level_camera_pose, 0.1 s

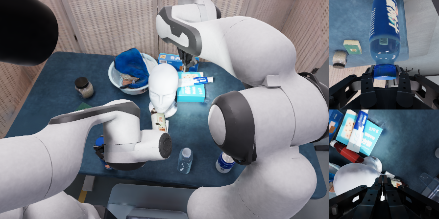R 88 690 646, 0 100 -9, 45 -8 -89, 1. L -228 788 365, -72 63 31, -41 -2 -91, 36. Camera 996, 0 84 54, 100 0 0
R522673412500600491545492411001 L443697341428563531459498409036

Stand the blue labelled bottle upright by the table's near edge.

R529672410507599489550487414000 L443700342428562531460499409000
